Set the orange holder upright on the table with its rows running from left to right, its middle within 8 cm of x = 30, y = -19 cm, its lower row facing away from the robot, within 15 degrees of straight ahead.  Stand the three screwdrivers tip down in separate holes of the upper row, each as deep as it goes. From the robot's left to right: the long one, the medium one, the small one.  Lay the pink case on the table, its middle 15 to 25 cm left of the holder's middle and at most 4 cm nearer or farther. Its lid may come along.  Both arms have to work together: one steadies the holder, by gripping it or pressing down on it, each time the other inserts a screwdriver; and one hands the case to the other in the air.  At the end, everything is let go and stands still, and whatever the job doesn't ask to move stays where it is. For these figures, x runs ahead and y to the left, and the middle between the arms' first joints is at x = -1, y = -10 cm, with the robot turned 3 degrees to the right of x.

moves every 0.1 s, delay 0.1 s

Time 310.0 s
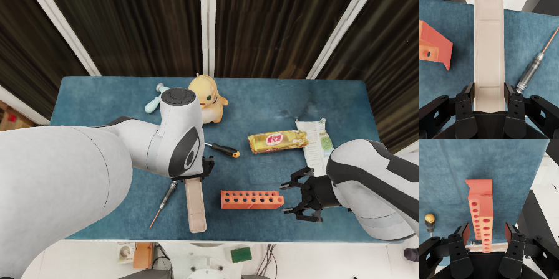C567 R551675283442582499500500400052e565538204 L487688300503597474401500489041e446546239

L505525506498511500490
L505520505499507500490
L504519504499504500490
L503517503
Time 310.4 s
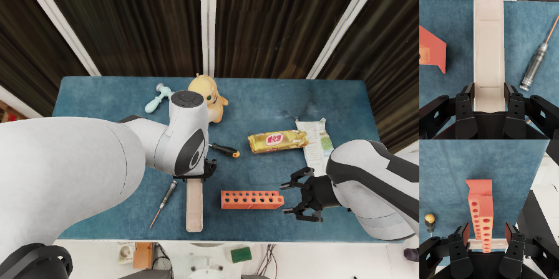C567 R551675283442582499500500400052e565538204 L488693301500596473400499499041e448548244

L503516502
L502515502
L502512502
L502510502
